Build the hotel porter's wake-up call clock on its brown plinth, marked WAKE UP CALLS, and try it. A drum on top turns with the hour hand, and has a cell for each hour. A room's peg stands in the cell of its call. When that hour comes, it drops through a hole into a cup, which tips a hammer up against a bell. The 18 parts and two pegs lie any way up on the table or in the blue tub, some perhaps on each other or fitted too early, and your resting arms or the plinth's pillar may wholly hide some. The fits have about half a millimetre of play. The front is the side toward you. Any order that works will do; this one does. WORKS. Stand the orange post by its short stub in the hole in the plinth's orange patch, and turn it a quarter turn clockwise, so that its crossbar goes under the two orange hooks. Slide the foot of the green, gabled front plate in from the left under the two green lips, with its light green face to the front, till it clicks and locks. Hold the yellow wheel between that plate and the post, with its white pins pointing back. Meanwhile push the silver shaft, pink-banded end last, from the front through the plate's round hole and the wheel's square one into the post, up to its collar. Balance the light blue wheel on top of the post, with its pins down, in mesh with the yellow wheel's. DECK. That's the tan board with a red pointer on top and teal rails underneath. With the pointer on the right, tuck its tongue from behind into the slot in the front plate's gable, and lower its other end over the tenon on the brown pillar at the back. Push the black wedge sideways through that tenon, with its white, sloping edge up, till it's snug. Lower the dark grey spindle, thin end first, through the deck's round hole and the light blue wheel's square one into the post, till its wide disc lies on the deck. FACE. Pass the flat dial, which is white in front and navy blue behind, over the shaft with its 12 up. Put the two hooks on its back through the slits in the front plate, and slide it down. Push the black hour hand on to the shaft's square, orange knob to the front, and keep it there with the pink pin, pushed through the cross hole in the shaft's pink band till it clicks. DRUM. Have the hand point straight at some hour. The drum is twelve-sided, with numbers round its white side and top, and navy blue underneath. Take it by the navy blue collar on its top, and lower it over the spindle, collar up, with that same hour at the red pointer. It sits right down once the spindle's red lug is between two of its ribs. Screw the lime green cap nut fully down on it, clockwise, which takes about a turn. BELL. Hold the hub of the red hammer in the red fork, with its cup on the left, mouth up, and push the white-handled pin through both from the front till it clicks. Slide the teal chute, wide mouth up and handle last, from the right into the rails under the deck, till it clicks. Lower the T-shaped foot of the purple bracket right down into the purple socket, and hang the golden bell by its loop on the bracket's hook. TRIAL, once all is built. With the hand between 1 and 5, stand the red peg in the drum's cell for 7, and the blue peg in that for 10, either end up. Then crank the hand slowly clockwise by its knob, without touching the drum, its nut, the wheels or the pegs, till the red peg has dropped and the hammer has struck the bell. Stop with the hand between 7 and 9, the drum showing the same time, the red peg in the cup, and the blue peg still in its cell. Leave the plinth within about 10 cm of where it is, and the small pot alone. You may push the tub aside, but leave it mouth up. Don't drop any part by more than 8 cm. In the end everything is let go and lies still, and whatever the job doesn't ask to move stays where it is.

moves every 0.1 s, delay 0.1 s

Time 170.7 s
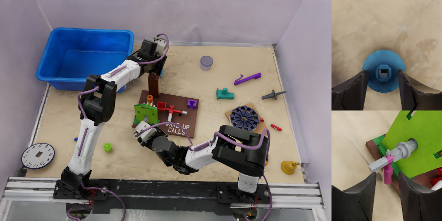C562 R484723348445531577566461564032 L495731428533574558588499453045

hold
hold
R502500501
R502500501
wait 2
R501500500500500499468 L500499499500500500465
R501501500500500499468 L500499499500500500465
R501501500500499499478 L500499499500500500475
R501500500500499499489 L499499500500500500488
R501500499500499499489 L499499500500500500488
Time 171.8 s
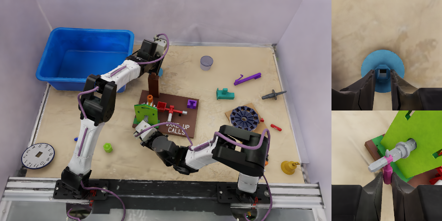C562 R484723348445531577567461563012 L495731428533574558588499453022

R501501499500499499489 L499499500500500500488
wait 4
R501501500 L500494499499500500490
R501500502 L500488498498500499490
R501500503 L502477500497498495490
R501500504 L505466503498496491490
R501499506 L507453506499491485490
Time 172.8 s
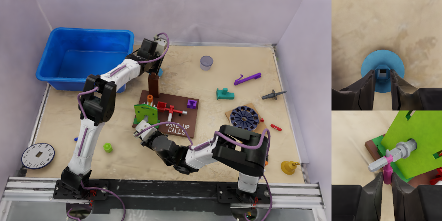C562 R484723348444532577566461564012 L495729428532576557588498453022

R501499507 L508445506499488479490
R501499508 L505438503499489479490
R502498509 L503430501501491481490
R502498511 L500425496504499486490
R503497512501503500490 L499424489507507491490
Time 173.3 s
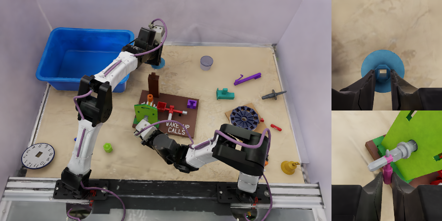C562 R484724349443532575564461566012 L497712430537570560591485462022

R503497514502504500490 L498423477509517498490
R504496515502504500490 L497422469512524503490
R504496515502504500490 L497428459513528507490
R504496515502505501490 L498436452512531509490
R505496515502506501490 L498454445510532511490
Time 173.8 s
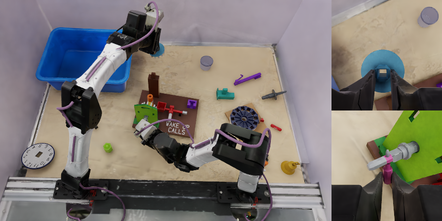C562 R484724349441533574563461567012 L495682421549561562582490444022

R504496513502505501490 L499473439506533512490
R503497510502505500490 L500496433501533513490
R501497507502504500490 L501508428498533513490
R501497507502504500490 L500520428495532511490
R501498506501503500490 L501528428492531510490
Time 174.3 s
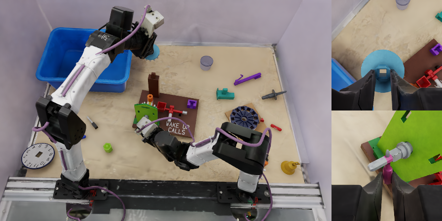C562 R485723352443532576565461565012 L490669399560563550559507420022

R500499504 L504534437491528508490
R500499502 L505539447489525507490
L506546459489522505490
L506550468490520503490
L508551475491519501490
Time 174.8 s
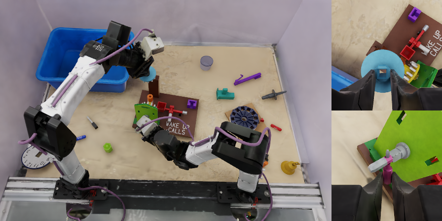C562 R485723353445532577566460564012 L487678381563572529536506407022

L509548481494519500490
L510538487496515498490
L511534490497511497490
L510529491496507497490
L508524491495505497490
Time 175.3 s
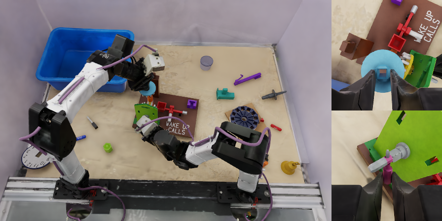C562 R485723353445532577566460564012 L486692375563576516522503402022

L508516493496504496490
L508512494496504496490
L508510493496504496490
L508509493496504496490
L507509493496504497490
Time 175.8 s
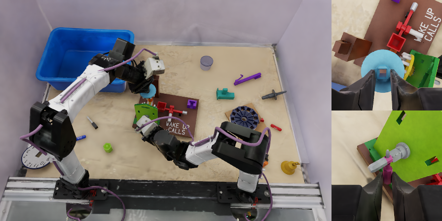C562 R485723353445532577566460564012 L486695375563576515521502402022

L507509493495503497490
L506509493496503497490
L505508495496502498490
L503507497497501499490
L502503499
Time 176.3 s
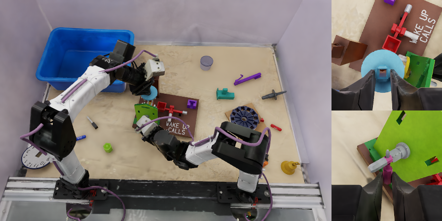C562 R485723353445532577566460564012 L488696373566574512518499402022

L501503501
L500503501
L500503501
hold
hold
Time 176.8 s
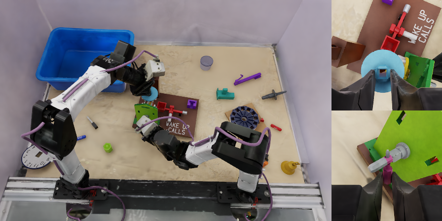C562 R485723353445532577566460564012 L488697373566575510517498402022

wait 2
R500501500
R501502500
R503505500
R504507499
R506510499
R507512499
R509514498
R511517498
R513519497
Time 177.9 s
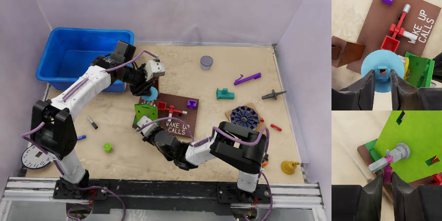C562 R485723353444530577567461563012 L488697373566575510517498402022

R513520497
R514520497499500497490
R514521497498500496490
R514521497498500495490
R514521497498500494490
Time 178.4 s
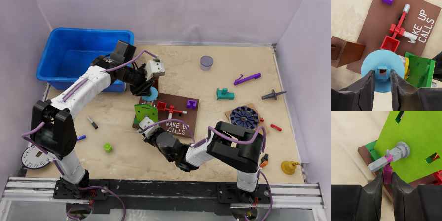C562 R485724353443526578568463563012 L488697373566575510517498402022

R514521497498500494490
R514521497497500493490
R515520497497500493490
R514520498497501493490
R510515499498501494490
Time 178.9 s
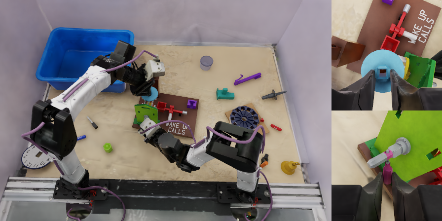C562 R486725352443528577567463564012 L488697373566575510518498402022

R507509500499501496490
R496499497
R490493495501496503490
R490493495501496503490
R491493496501497503490
R491493496501497503490
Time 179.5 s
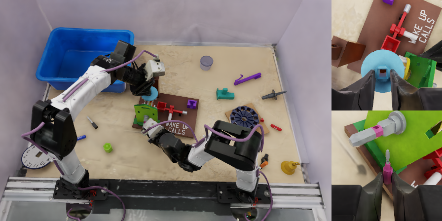C562 R492730354448533579567459561012 L488697373566575510518498402022

R491493497500497503490
R492493498501498503490
R494493499501498503490
R494493500501499503490
R496494500
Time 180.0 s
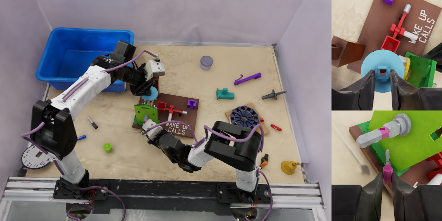C562 R490730353446533578566459563012 L488697373566575510518498402022

R498495501
R499496502
R499497502
R500498501
hold
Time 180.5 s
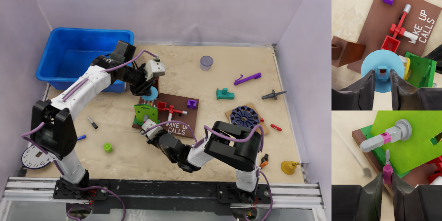C562 R489729353445531577566460563012 L488697373566575510518498402022

hold
hold
R505500496 L500501501500496500490
R509500492499502500490 L501503501500493499490
R515499486498502499490 L501505501500493499490
R522500482497503498490 L500507501501495499490
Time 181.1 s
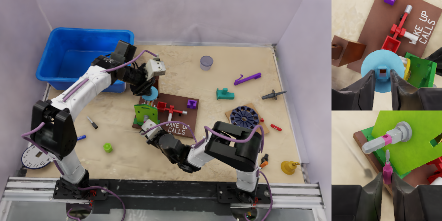C562 R489728352445530577566460563012 L489697374565575512521498402022

R527502478496502495490 L498509499501497500490
R531506475495501491490 L498509499
R534511471494498485490 L498509498
R537515468493495481490 L498509497
R539519467490491477490 L498509497
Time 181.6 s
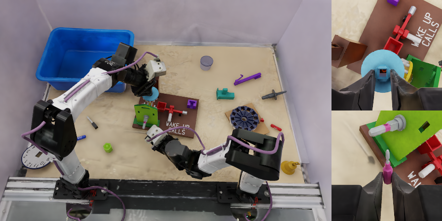C562 R494723344443531576565460565012 L489699374565575514523498403022

R542524466486487474490 L498508497
R543529468481485472490 L498506497
R545534469477483470490 L498505497
R551538472472485468490 L498505497
R554536474469486467490 L498504496
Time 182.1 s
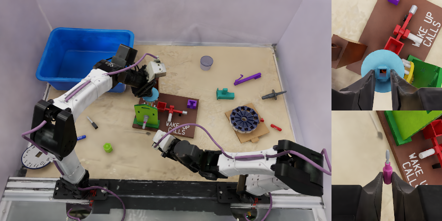C562 R503720333439550561547461579012 L489700375565574514524498403022

R557531475466489468490 L498504496
R561528473464490468490 L498503497
R568529477463495467490
R572528479463498466490
R571528484466499466490
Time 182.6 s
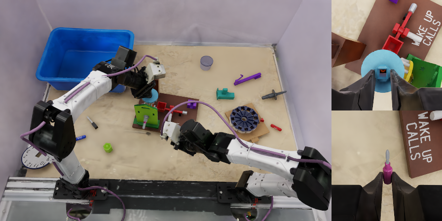C562 R519723333454580537535478591012 L488701374565574515524499403022

R569528486468499467490
R561526489473499471490
R554523493478499475490
R539522492483499482490
R528523490487499487490
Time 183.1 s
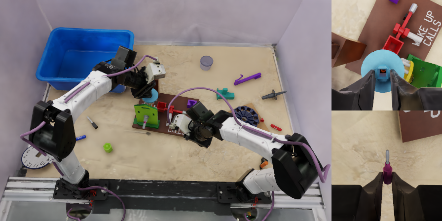C562 R538730336481597515535492593012 L488701374565574515524499403022

R520521487489499491490
R517519485491499493490
R516516486492500494490
R515515485492500494490
R514513485492501494490
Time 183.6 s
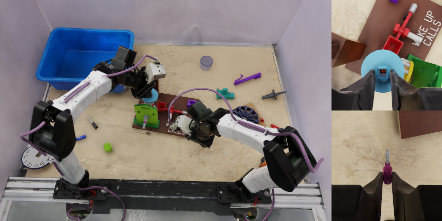C562 R541733336485598511534495594012 L488701374565574515524499403022

R514512486492501494490
R514512486492501494490
R515512485492501494490
R514510486493501494490
R511506488494500496490
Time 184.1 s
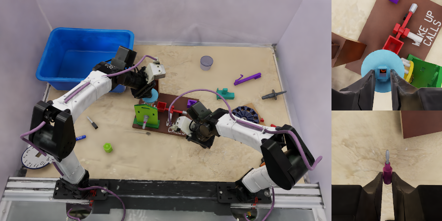C562 R542735335487599509534496594012 L488701374565574515524499403022

R506502492496500498490
R504500495
R502500497
R501500498
hold
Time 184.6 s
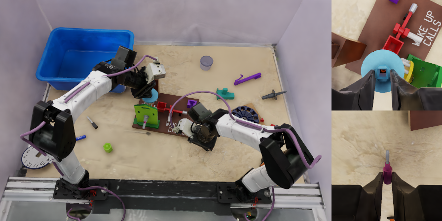C562 R544736333490599505534499594012 L488701374565574515524499403022

hold
hold
hold
R499502500
R499505500 L499500499
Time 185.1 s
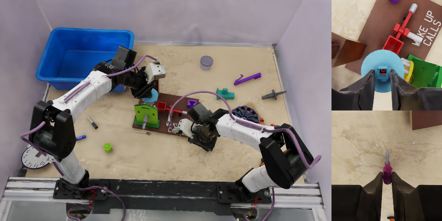C562 R544736332490599504534499594012 L488701374565574515524499403022

R500507501
R499508502
R498507504
R496506506
R496503507503500501490
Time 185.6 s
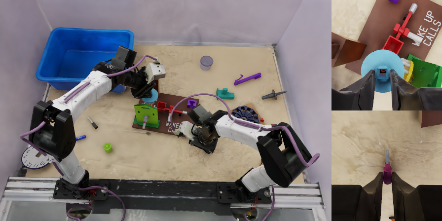C562 R545738331492600502534501594012 L488701374565574515524499403022

R495502507503500501490
R496501506503500501490
R496500506503500501490
R496500506503500501490
R496500506503500501490
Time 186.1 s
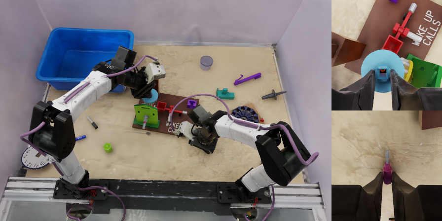C562 R545739331491600502534501594012 L488701374565574515524499403022

R496500506503500501490
R498500504
R499500503
hold
hold
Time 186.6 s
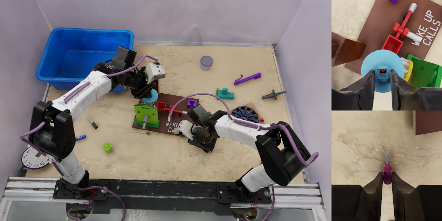C562 R544739332490599504534500594012 L488701374565574515524499403022

hold
hold
hold
R501500499500500500519 L501500500500500500523
R501500499499500500519 L501499500500500500523
